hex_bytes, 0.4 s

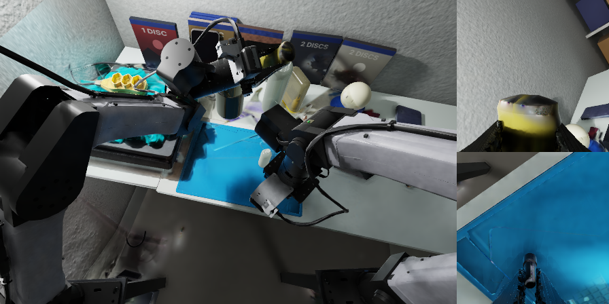R 141 518 174, 1 100 -1, -70 2 71, 10. L 107 284 358, 95 -27 17, 29 55 -78, 30. Camera 549, 2 88 47, 100 -2 0

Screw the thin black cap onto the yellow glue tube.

8097F88078078007F4BE28047F4800800800800FFF
